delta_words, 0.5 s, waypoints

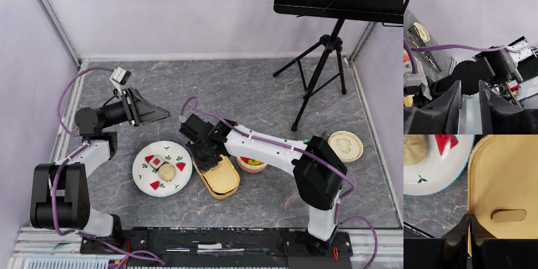R -26 886 382, -28 94 21, 86 15 48, 3. L -119 667 450, 96 -16 23, -2 -85 -53, 21. Camera 969, -3 87 49, 100 3 0

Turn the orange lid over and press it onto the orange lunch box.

R left 2 near 1 tipaway 0 close 3 L right 0 tipaway 0 open 1
